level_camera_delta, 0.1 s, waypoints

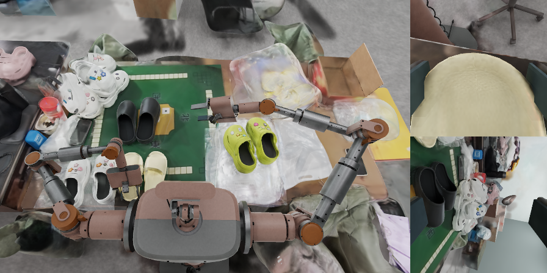R -16 839 592, -94 32 10, -32 -95 0, 77. L -337 1157 327, 8 84 -53, -99 -1 -16, 71. Camera 1900, 2 87 49, 100 -2 0

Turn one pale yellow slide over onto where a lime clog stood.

R500500500500500500501 L500474502500500499487
